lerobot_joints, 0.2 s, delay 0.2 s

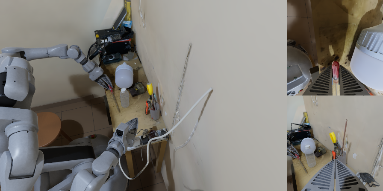R joints -90 -49 27 -153 53 -39 14, 420 -86 215, 65 66 -37, 71 -70 0, 0. L joints 105 57 -39 -113 -172 18 50, 381 346 23, 46 -44 -77, 84 -6 54, 17. Camera 267 -576 1100, 23 56 -80, 93 -38 0
{"right_j1.pos": -89.7, "right_j2.pos": -49.1, "right_j3.pos": 27.4, "right_j4.pos": -153.2, "right_j5.pos": 53.3, "right_j6.pos": -39.5, "right_j7.pos": 13.7, "right_grip.pos": 0, "left_j1.pos": 104.8, "left_j2.pos": 56.8, "left_j3.pos": -38.8, "left_j4.pos": -113.3, "left_j5.pos": -172.0, "left_j6.pos": 18.3, "left_j7.pos": 50.0, "left_grip.pos": 14}

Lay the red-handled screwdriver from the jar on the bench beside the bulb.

{"right_j1.pos": -89.7, "right_j2.pos": -49.1, "right_j3.pos": 27.4, "right_j4.pos": -153.2, "right_j5.pos": 53.3, "right_j6.pos": -39.5, "right_j7.pos": 13.8, "right_grip.pos": 0, "left_j1.pos": 104.8, "left_j2.pos": 57.2, "left_j3.pos": -38.8, "left_j4.pos": -112.8, "left_j5.pos": -172.1, "left_j6.pos": 19.0, "left_j7.pos": 50.0, "left_grip.pos": 30}
